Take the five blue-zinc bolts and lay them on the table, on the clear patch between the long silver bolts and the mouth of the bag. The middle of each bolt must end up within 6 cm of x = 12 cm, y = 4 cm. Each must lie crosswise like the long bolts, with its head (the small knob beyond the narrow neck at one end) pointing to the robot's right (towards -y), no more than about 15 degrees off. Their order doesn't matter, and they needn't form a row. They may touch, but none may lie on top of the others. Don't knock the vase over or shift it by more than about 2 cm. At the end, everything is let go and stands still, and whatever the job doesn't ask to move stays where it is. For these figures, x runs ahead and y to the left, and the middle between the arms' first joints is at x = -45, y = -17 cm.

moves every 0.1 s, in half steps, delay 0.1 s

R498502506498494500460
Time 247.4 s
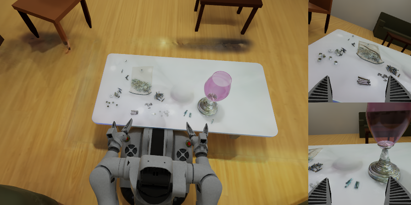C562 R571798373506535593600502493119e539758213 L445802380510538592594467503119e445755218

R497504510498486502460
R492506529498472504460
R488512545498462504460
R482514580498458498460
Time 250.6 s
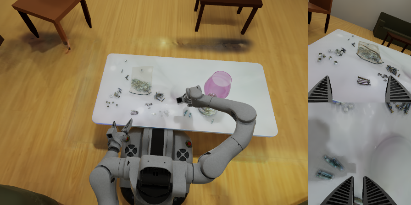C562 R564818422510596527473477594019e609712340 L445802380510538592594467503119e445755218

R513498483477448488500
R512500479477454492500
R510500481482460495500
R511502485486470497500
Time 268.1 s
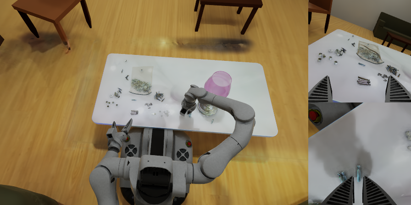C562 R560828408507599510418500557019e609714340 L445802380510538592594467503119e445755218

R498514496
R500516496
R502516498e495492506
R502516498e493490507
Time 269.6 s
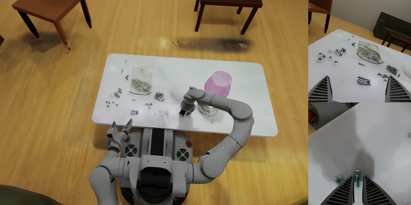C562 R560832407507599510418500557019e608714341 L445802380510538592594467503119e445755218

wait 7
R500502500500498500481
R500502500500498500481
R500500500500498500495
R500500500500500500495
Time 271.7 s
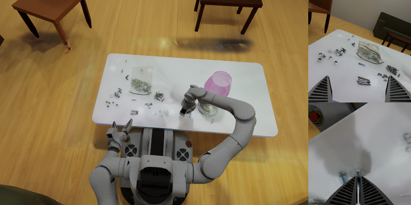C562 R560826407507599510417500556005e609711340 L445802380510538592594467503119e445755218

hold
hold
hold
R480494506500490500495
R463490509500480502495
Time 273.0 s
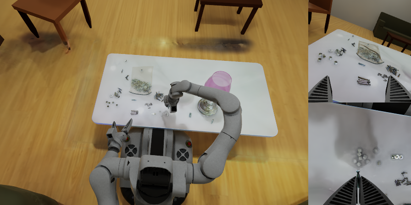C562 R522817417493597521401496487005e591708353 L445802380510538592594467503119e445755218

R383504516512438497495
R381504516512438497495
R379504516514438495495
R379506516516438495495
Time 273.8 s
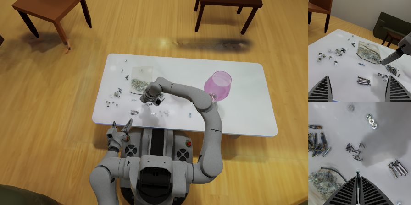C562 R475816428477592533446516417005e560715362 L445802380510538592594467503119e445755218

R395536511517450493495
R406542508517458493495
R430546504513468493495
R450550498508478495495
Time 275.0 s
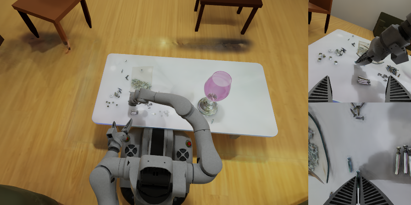C562 R451829431469588536483533407005e542726360 L445802380510538592594467503119e445755218

R500504498
R500504498
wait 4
R500500500500500500515
R500500500500500500515
R500500500500500500513
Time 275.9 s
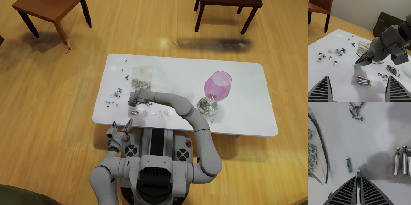C562 R451829431469588536484532407011e542726360 L445802380510538592594467503119e445755218

hold
hold
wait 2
R504486500
R508472499500502500500
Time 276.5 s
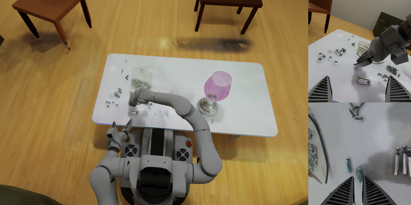C562 R451829431469588536484532407018e544725360 L445802380510538592594467503119e445755218

R534454497496514500500
R558442497492524503500
R598444494488536505500
R626450492484546505500
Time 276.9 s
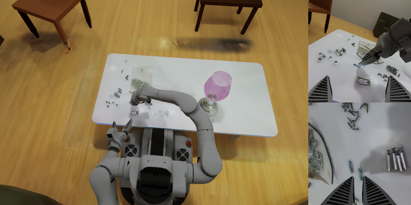C562 R458821428471589535473527408018e549721361 L445802380510538592594467503119e445755218

R642466490482552503500
R642474490484552505500e598510494
R641484486486554505500e603518488
R645498480484554505500
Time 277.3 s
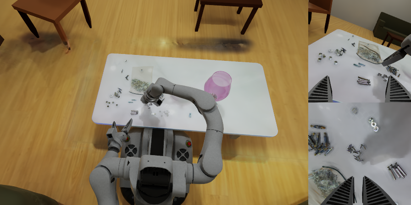C562 R483814425479592533441515421018e567719361 L445802380510538592594467503119e445755218

R643500480484554505500
R639496485488556505500
R645502484490558503500
R645502486490558503500e592516450
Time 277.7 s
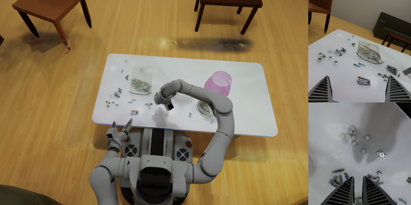C562 R510814420488595529415505447018e587721356 L445802380510538592594467503119e445755218

R643506484490558503500e588520445
R641514479492558503500
R643518476494558502500
R642522474494558502500
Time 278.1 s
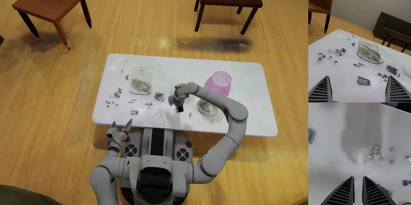C562 R537815418497596527401501484018e603723346 L445802380510538592594467503119e445755218

R626522476494552502500
R612522477496546500500
R587520481496536500500
R567518483496528500500e524492470
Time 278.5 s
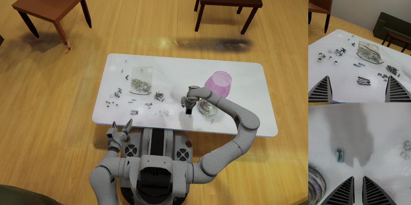C562 R560818415504597525402499518018e614725335 L445802380510538592594467503119e445755218

R545514486498518500500e514484481
R528498500502512500500
R512494501502506500500
R506500498
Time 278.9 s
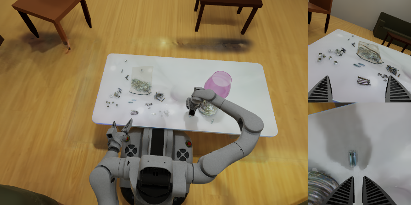C562 R568821413507597524404500529018e617724331 L445802380510538592594467503119e445755218

R504502496
R504500496
R504500496
R504502496
R504502498
hold
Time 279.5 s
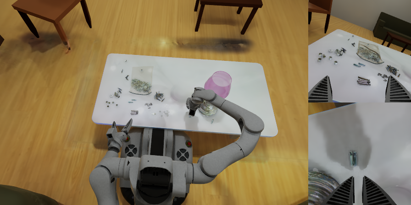C562 R568821412507597524404500529018e617724330 L445802380510538592594467503119e445755218

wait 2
R502514500
R504528502
R502524502
R500524500
R500524502500498500500e497494506
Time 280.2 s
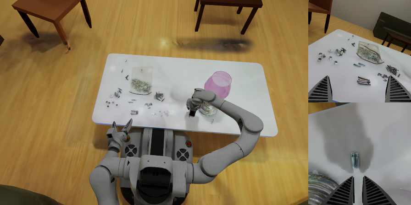C562 R569825413507597523405500530018e617725330 L445802380510538592594467503119e445755218

R500526500e497492506
R497508510
R497506510
R498510506
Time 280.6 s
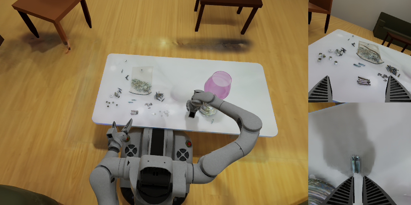C562 R570828412507597523404500529018e616725331 L445802380510538592594467503119e445755218

R498512504
R498512500
R496510500
R496510500e498490504
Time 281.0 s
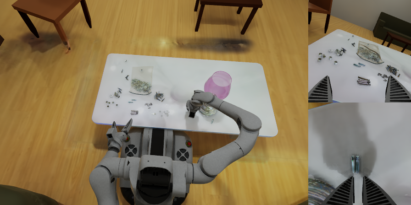C562 R570830413508597523404500529018e616725331 L445802380510538592594467503119e445755218

R496510502e498488504
R497500510
R497500506
R496500502
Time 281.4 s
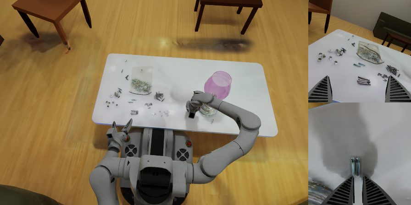C562 R570831412508597523404501529018e616724332 L445802380510538592594467503119e445755218

R496500504
R496500502
R496500502
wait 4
R498500498
R496500496
R495500490
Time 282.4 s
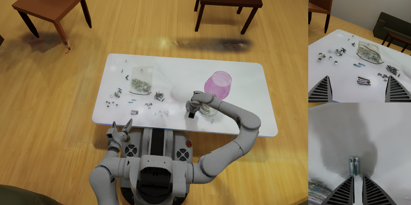C562 R569831412507597523404500529018e616724332 L445802380510538592594467503119e445755218

R497500486
R501500484
R501500486
R501500488
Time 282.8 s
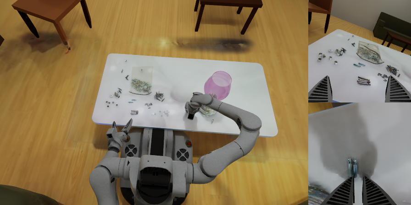C562 R567832410506597523404500529018e616724331 L445802380510538592594467503119e445755218

R503500488
R503500488e504486496
R503500492e502484500
R502498494
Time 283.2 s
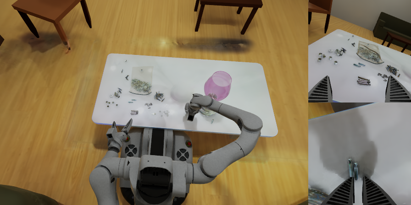C562 R567832408507597524404500529018e617723330 L445802380510538592594467503119e445755218

R500500494
R500502494
R502502496
R502502496
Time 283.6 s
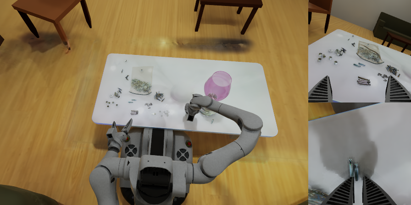C562 R567832408507597524404500529018e617722330 L445802380510538592594467503119e445755218

R502502496
R502502496
R502502496
R502502496
R502502496
R502502496
R502502496
R502500496
R500498494
R499498488
R499498488
R499498492
R500500498
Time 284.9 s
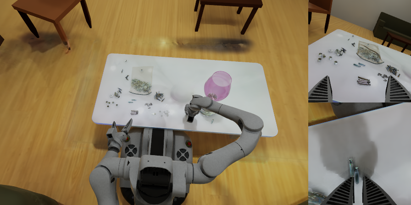C562 R567832406507597523404500529018e618722329 L445802380510538592594467503119e445755218

R502502500
Re498488502
R502502500e498486504
hold
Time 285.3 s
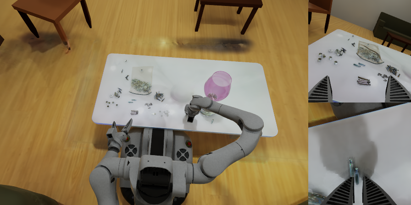C562 R567832405507597523404500529018e618721329 L445802380510538592594467503119e445755218

hold
hold
hold
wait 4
R502502500500500500481
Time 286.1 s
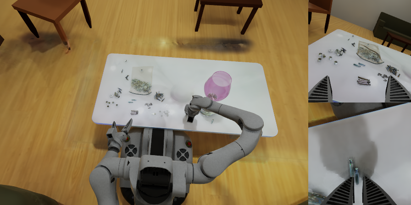C562 R567832405507597523404500529018e618720329 L445802380510538592594467503119e445755218

R502502500500500500481
R498500500500500502494
R498500500500500502495
R498500502500498500495
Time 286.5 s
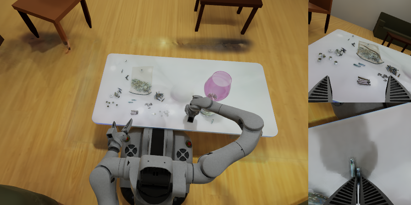C562 R567832405507597523404500529005e618720329 L445802380510538592594467503119e445755218

R498488500
R498478500
R500464502
R500456504
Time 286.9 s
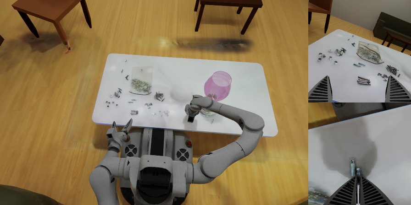C562 R567830404507597523404500528005e618719329 L445802380510538592594467503119e445755218

R499466508
R499482508
R498492506
R498494504
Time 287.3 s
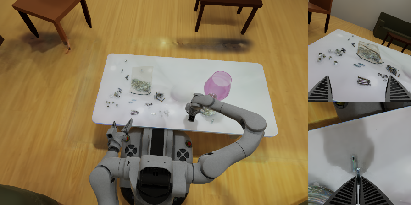C562 R567826405507597523404500528005e618718328 L445802380510538592594467503119e445755218

R498494504
R498492504
R498494504
R498498502
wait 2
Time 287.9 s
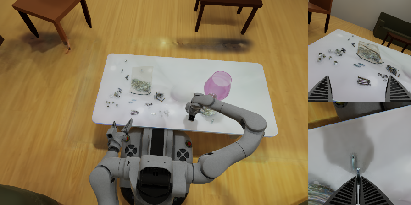C562 R567825405507597523404500528005e618718328 L445802380510538592594467503119e445755218

R478494504500492500495
R458490507498484500495
R429484514500470500495
R405482520500460500495
R385480521502450500495
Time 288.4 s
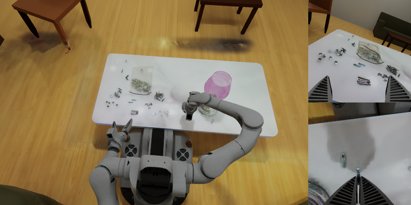C562 R557823407504597523401500514005e614716334 L445802380510538592594467503119e445755218

R375480522502444498495
R371484521502444498495
R369488521504444498495e425506564
R369494519504444498495e420516559
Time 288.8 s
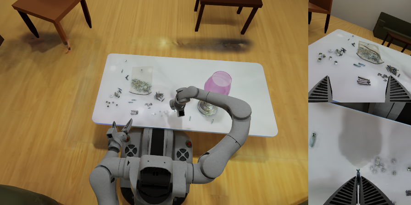C562 R533817412495597526403501477005e602712346 L445802380510538592594467503119e445755218

R368502511504444498495
R368504511506444498495
R369500513506444498495
R369504513508444497495
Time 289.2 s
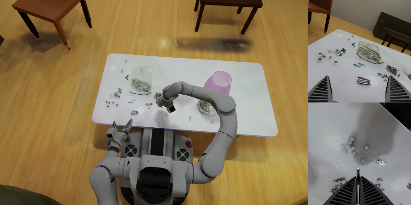C562 R507815417486595527419505442005e585714356 L445802380510538592594467503119e445755218

R369506513510446495495e398530528
R368512511510446495495e397530520
R372520506510448497495
R372524506512448497495
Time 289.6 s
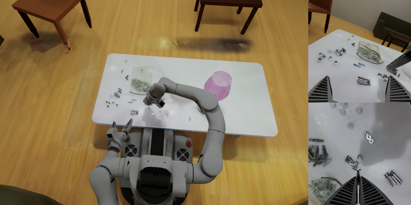C562 R482815422478593528446513417005e566718362 L445802380510538592594467503119e445755218

R368524509512448497495
R386534507512454497495
R400538506512462497495
R428544502508472497495
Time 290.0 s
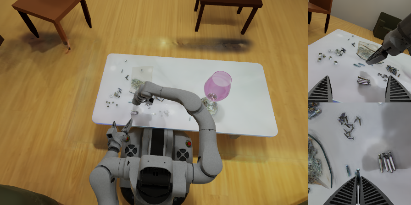C562 R459820425471591529476522405005e550720362 L445802380510538592594467503119e445755218

R446546498506480500495
R472540498502488500495
R488536495500494498495
R498524496
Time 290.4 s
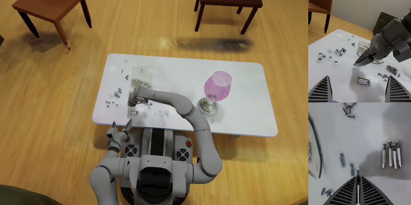C562 R450827426468590529488526404005e542725360 L445802380510538592594467503119e445755218

R498518494e500524496
R502512498e504520498
R503512494
R504506496
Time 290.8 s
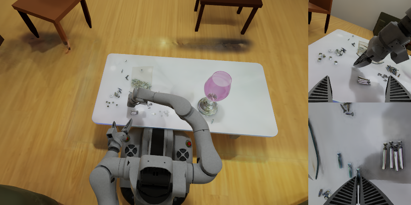C562 R449829425468590529489526404005e541728360 L445802380510538592594467503119e445755218

R502504498
R502504498
R502504498
hold
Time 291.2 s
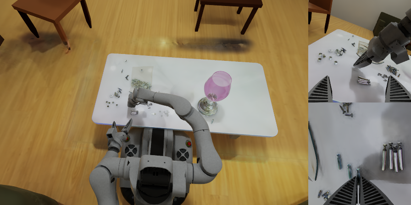C562 R449829425468591528489526404005e541728359 L445802380510538592594467503119e445755218

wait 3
R500500500500500500515
R500500500500500500515
R500500500500500500513
hold
hold
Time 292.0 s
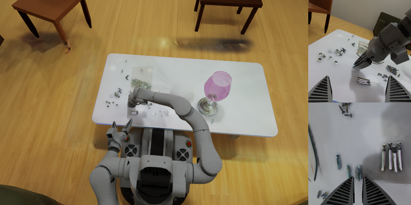C562 R449829425468591528489526404018e541728360 L445802380510538592594467503119e445755218

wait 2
R504488500
R508476497498502502500
R530456494494512502500
R552446492492520503500
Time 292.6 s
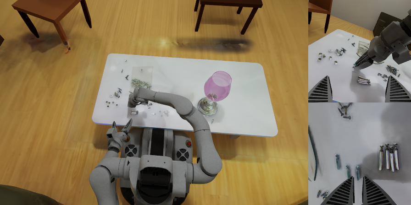C562 R450827423468591527487524404018e544727360 L445802380510538592594467503119e445755218

R589446485486532503500
R615452479480540504500
R631464479478544502500
R631472477478546500500
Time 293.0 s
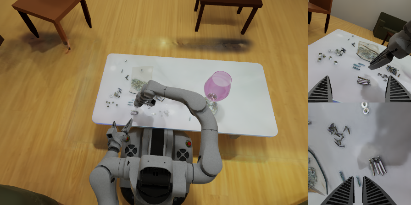C562 R467818418471593522465512407018e557722362 L445802380510538592594467503119e445755218

R628480475478546498500
R626488476478544498500
R625490478480546498500
R625490478482548495500e579470480
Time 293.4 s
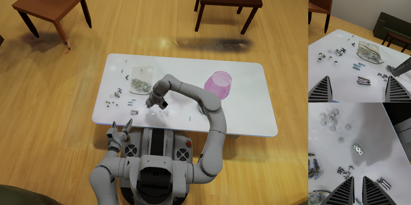C562 R491814412478596515438497422018e573720361 L445802380510538592594467503119e445755218

R631496481483550491500e578462476
R628488490487550491500
R628492490491552491500
R629496487493552491500
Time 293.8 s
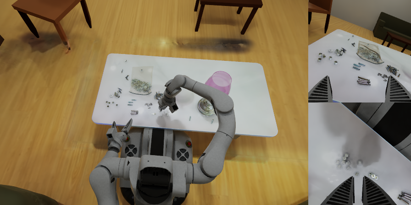C562 R516815407487599508415493449018e587715356 L445802380510538592594467503119e445755218

R629500487497554490500
R629502487501556490500
R627508488507556491500e588510429
R626510490511556493500e586518419
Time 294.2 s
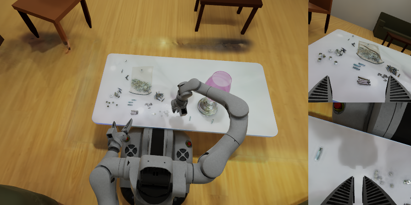C562 R541816403497600509401499484018e603713345 L445802380510538592594467503119e445755218

R609514487512550497500
R596516490514542499500
R574510496514532499500
R558510495512526499500
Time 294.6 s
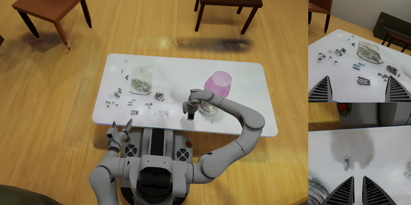C562 R563820402504598519402500518018e617717330 L445802380510538592594467503119e445755218

R540506497508518499500
R528504496506512500500
R516502497502506500500e505490490
R508502495e500488498
